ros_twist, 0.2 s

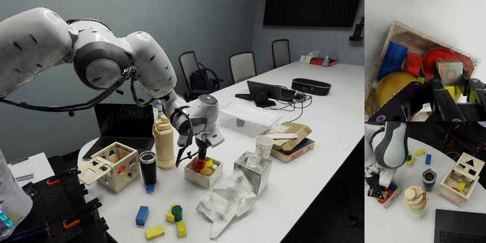R 701 -64 71, 15 22 -96, 75 60 26, 29. Camera 116 -632 675, 57 69 -45, 76 -65 -2

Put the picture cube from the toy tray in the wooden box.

twist: {linear: {x: -0.111, y: 0.003, z: 0.145}, angular: {x: -0.01, y: -0.01, z: 0.00}}
gripper: {position: 0.000}
